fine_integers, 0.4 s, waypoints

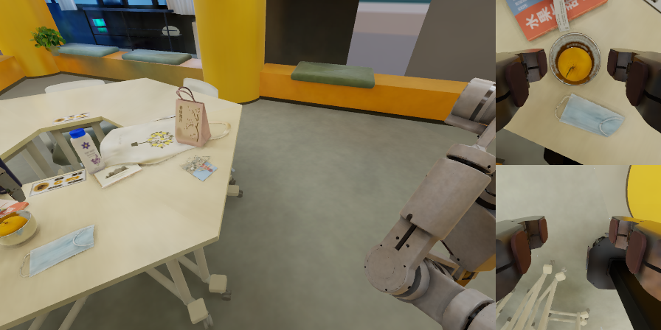R 360 -441 63, 1 0 -100, -100 -1 -1, 101. L 537 768 129, 10 15 -98, 83 -56 0, 100. Base. Camera 60 0 677, 78 1 -63, 0 -100 -1
35962,-44078,6257,-22328,22060,-121,10100,53653,76817,12910,-26901,-14351,-2439,9981,0,0,0

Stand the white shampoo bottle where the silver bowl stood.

35968,-44060,6258,-22313,22071,-113,10100,63030,74432,13818,-26870,-13033,-4331,10094,-10,18,60
